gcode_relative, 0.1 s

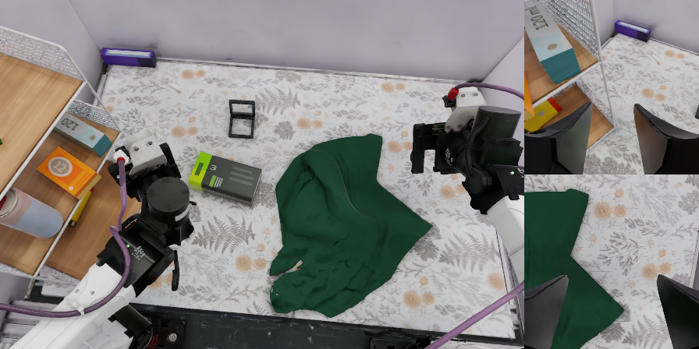R 413 -306 202, 72 0 -70, 14 -98 15, 92. L 317 291 265, 82 56 -11, 56 -83 -5, 46. Camera 54 50 854, 39 2 -92, 8 -100 2

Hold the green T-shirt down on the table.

T2 G91 G1 X1.6 Y-5.9 Z-0.2 A-0.2 B0.2 C-2.4 S45.3
